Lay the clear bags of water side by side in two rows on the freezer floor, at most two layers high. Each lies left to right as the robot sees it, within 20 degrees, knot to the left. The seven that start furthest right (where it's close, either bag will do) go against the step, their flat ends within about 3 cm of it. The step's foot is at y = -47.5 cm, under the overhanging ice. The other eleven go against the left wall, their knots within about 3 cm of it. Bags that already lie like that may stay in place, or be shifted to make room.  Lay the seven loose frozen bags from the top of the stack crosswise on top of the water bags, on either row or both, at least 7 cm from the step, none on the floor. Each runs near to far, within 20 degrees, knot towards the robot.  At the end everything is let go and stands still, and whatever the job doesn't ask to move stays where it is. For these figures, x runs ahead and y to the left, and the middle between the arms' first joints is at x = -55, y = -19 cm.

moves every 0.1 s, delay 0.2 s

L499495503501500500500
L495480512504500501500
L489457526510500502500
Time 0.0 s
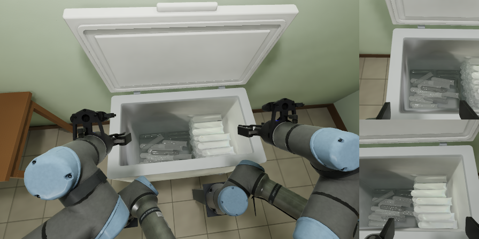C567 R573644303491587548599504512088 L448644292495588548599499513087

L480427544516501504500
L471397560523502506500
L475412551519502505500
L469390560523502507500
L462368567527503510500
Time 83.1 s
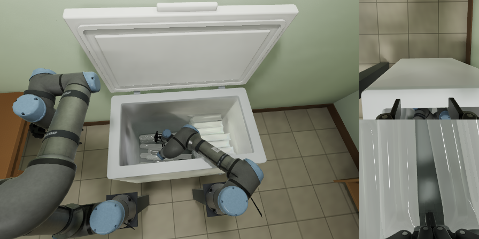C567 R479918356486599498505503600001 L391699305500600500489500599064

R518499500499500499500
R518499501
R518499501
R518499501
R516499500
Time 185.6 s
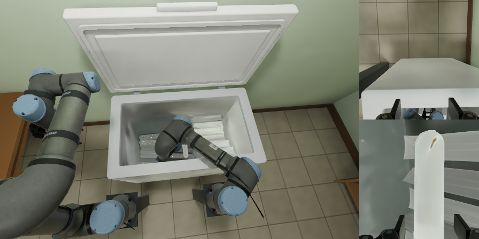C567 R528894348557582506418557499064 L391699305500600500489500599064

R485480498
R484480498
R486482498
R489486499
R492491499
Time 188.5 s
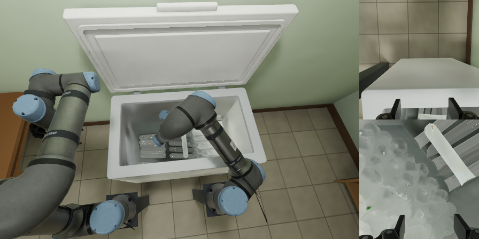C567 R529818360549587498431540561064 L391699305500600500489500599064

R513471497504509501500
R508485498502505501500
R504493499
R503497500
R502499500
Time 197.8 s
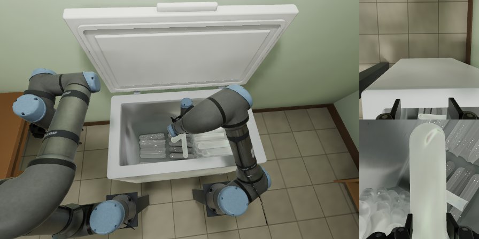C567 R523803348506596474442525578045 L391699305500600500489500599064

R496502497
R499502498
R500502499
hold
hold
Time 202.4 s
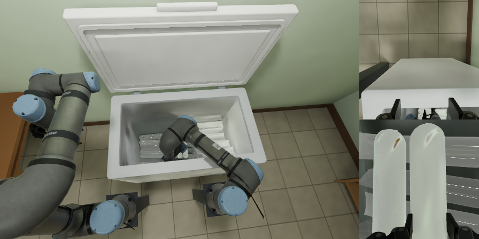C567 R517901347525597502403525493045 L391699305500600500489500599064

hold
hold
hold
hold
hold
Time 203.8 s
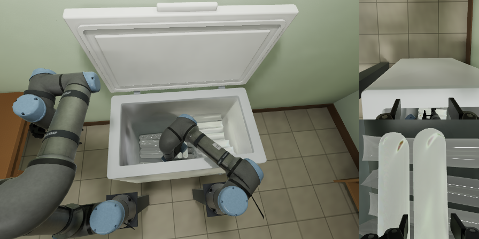C567 R518898347526597502404526494057 L391699305500600500489500599064

R492477501500499501508
R491476501500500501508
R492478500
R492477500
R492477500
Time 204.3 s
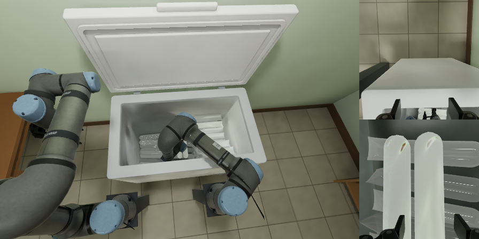C567 R516892347526597502404526494065 L391699305500600500489500599064

R492476500
R491475500
R492477500
R493483500
R495488500
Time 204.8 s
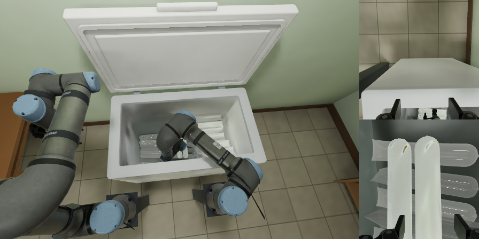C567 R515886346525597502403525494065 L391699305500600500489500599064

R496493500
R497496501
R497497501
R497498501
R498498501
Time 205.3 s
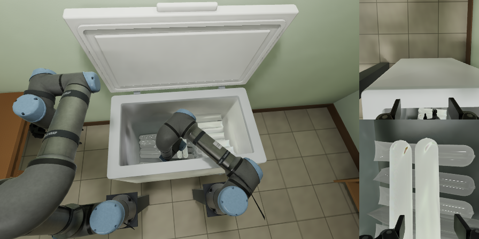C567 R514882346525597502403525494065 L391699305500600500489500599064

R498499500
hold
hold
hold
hold
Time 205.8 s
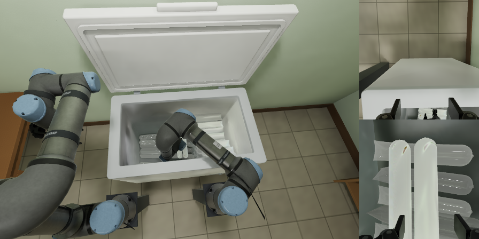C567 R513882346525597502403525494065 L391699305500600500489500599064

hold
R501496501500502500500
R502483502500509501500
R505463504500518502500
R510439506499530504500
R516416505498541505500
R522397502497550505500
R530383497496557505500
R536376490496561504500
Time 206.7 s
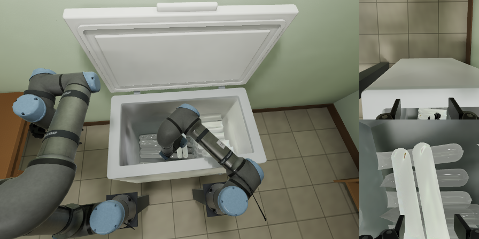C567 R514869348522597496404522515065 L391699305500600500489500599064

R530404489496548503500
R533405483496548502500
R534410478495546502500
R535412475495545501500
R532421474495541501500
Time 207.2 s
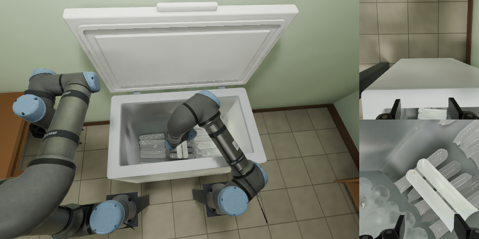C567 R524834345511598482428520567065 L391699305500600500489500599064

R526439478495532500500
R518459484497522500500
R511476490498513500500
R506488495499507500500
R503494497499503500500
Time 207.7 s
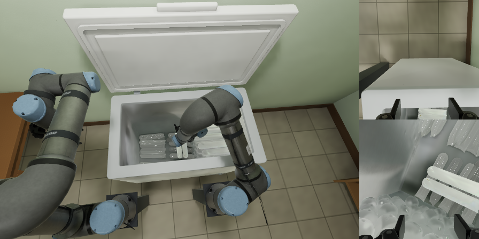C567 R532815339503597475454523586065 L391699305500600500489500599064

R502497499
R502499500
hold
hold
hold
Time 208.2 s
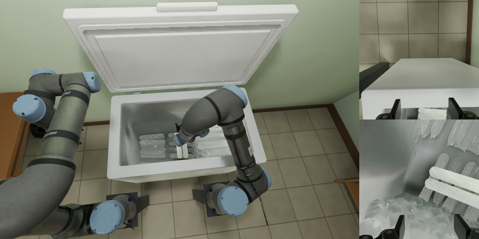C567 R533813338502597474458524587065 L391699305500600500489500599064

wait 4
R512494501501503500500
R544479504503508502500
R588459503505516503500
R628440496508523504500
R612448494506520503500
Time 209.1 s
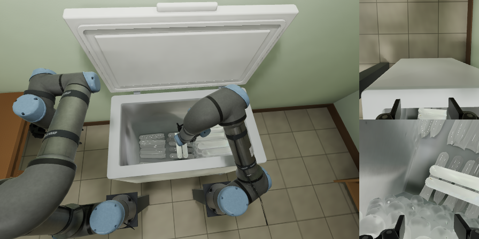C567 R536811339501597475460523589065 L391699305500600500489500599064

R625443480508523503500
R590459480505517502500
R592459471506517501500
R576466471505515501500
R556475477504511500500
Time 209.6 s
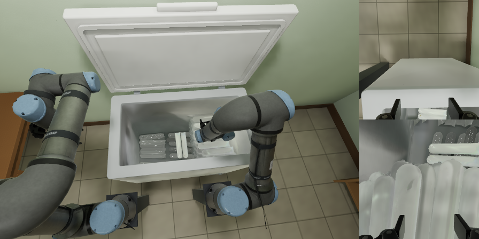C567 R573794336492598483481515597065 L391699305500600500489500599064

R536484484503507500500
R520491491502504500500
R510496495
R505498497
R502499498
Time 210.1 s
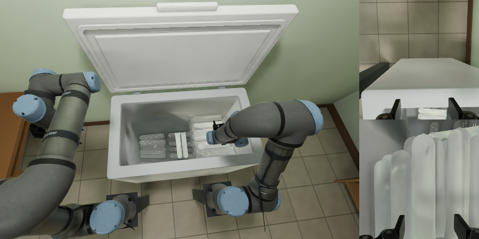C567 R586789331491599487489512599065 L391699305500600500489500599064

hold
hold
hold
hold
hold
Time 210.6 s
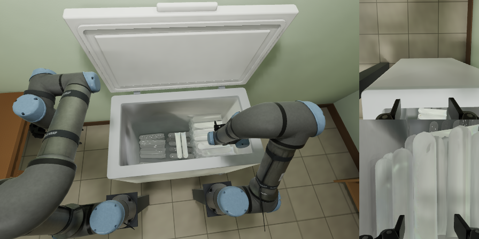C567 R587788330490599487490512599065 L391699305500600500489500599064

R498506500499500500492
R498512500499500499492
R497518499499499499492
R496522499
R496524498
R496523498
R496523498
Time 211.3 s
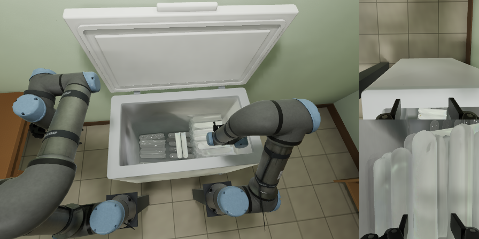C567 R586792330491599487490512599057 L391699305500600500489500599064

R497524498
R497524497
R497525497
R497525497
R497525497
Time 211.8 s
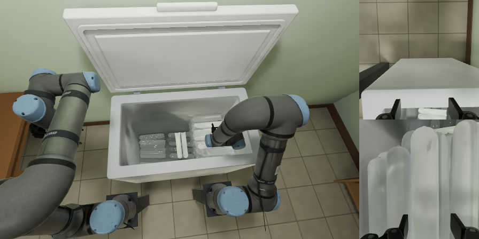C567 R585798329491599487489512599057 L391699305500600500489500599064

R498525497
R498521497
R498518497
R498514497
R498512498
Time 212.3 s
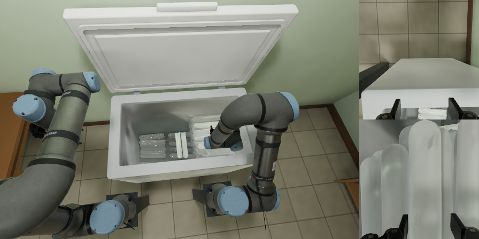C567 R585805328492599487489512599057 L391699305500600500489500599064

R499511498
R499511498
R499509497
R499506496
R499504497500500500460
